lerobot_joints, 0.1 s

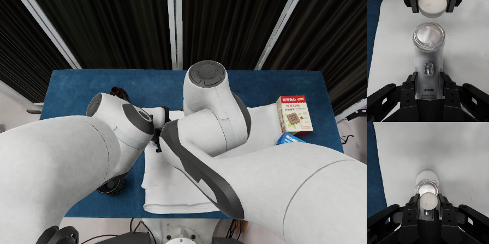R joints 1 0 25 -138 0 138 67, 438 -32 166, 1 0 -100, -100 -8 -1, 28. L joints -38 11 21 -143 -75 142 90, 437 42 82, 4 -58 -82, -100 -6 -1, 34. Camera 191 -2 857, 37 2 -93, 6 -100 0
{"right_j1.pos": 1.0, "right_j2.pos": 0.0, "right_j3.pos": 25.4, "right_j4.pos": -138.2, "right_j5.pos": -0.2, "right_j6.pos": 138.4, "right_j7.pos": 67.3, "right_grip.pos": 33, "left_j1.pos": -38.3, "left_j2.pos": 11.2, "left_j3.pos": 21.3, "left_j4.pos": -142.8, "left_j5.pos": -74.9, "left_j6.pos": 142.0, "left_j7.pos": 89.9, "left_grip.pos": 40}

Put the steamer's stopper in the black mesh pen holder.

{"right_j1.pos": 0.9, "right_j2.pos": 0.6, "right_j3.pos": 25.4, "right_j4.pos": -137.7, "right_j5.pos": -0.2, "right_j6.pos": 138.4, "right_j7.pos": 67.4, "right_grip.pos": 0, "left_j1.pos": -38.7, "left_j2.pos": 12.0, "left_j3.pos": 20.9, "left_j4.pos": -142.6, "left_j5.pos": -75.5, "left_j6.pos": 142.7, "left_j7.pos": 89.3, "left_grip.pos": 69}
